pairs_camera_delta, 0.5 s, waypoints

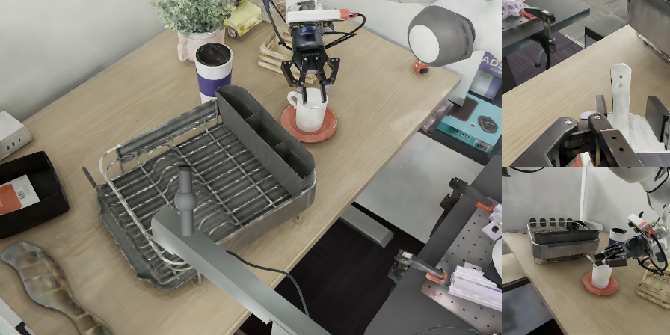R 145 -158 1263, 10 98 -19, -99 8 -8, 40. Camera 988, 2 -63 -78

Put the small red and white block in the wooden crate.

position x=+7 y=-47 z=-55 rotation rx=+3.1 ry=+2.1 rz=+1.1 grip=+12
